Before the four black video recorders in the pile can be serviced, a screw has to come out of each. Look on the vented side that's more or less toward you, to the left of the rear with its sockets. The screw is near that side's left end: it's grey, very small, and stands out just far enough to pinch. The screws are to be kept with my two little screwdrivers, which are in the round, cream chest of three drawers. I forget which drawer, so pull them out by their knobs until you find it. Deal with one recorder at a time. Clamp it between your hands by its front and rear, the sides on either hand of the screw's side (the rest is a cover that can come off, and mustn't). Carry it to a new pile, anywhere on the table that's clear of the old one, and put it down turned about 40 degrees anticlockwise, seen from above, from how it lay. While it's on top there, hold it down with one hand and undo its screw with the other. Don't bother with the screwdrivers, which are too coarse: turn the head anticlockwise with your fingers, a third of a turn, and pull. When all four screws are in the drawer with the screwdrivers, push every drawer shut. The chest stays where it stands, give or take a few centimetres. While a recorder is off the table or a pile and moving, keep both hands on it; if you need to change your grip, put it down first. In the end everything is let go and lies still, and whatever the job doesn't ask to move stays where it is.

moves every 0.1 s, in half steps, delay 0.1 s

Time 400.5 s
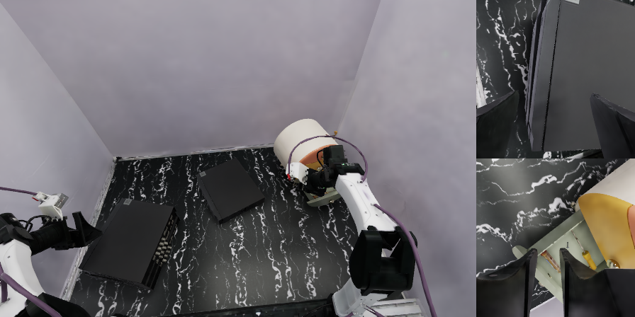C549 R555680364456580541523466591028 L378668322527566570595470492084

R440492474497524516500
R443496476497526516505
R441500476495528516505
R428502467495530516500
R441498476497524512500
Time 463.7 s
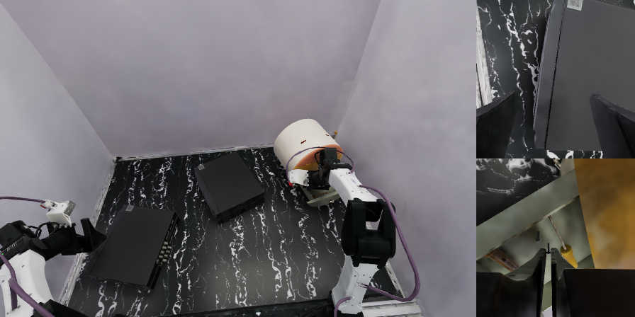C549 R576699381482589542501457590015 L377676321518566573598480494084

R502500496 L520526495493506480500
R502500496 L518526495493504480500
R502500496 L516526495493504480500
R504490496 L514524495493502481500
R504482494 L510514497495500486500
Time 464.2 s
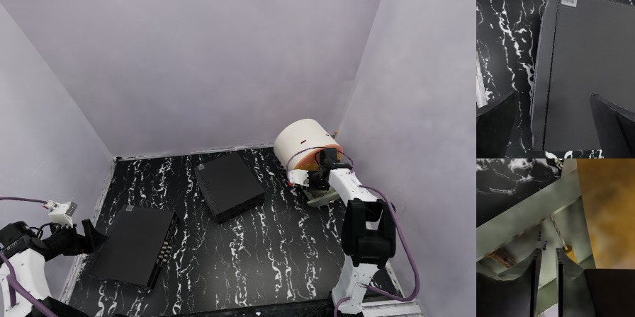C549 R576700380482589541501458591015 L379679321524567571596473493084

R504476494 L508504499498500494500
R506468496 L504500500
R508460501 L502498500
R508452503506502498500
R508446507508500499500
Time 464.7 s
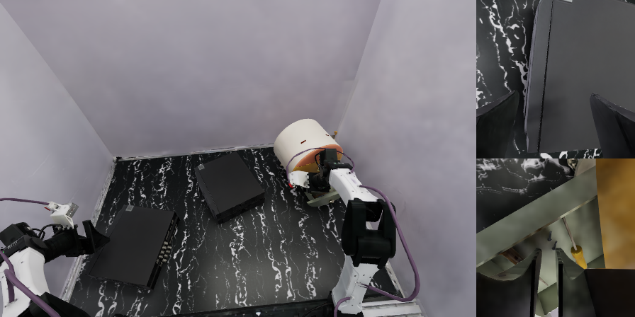C549 R576700378482591537501462593015 L380679320526566570595471493084

R505448508510500499500
R505452508510500499500
R503456508512500499500
R503454510512500499500
R503454512512500499500
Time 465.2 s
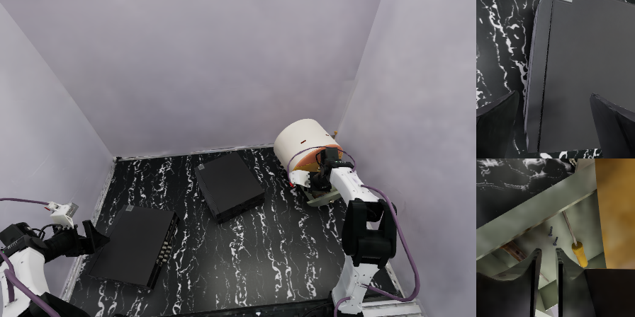C549 R576699377482591537502462593015 L380679320526566570595471493084

R503454512512500499500
R501456512512500499500
R501466510510500499500
R500484504
hold
R500508500 L500504500
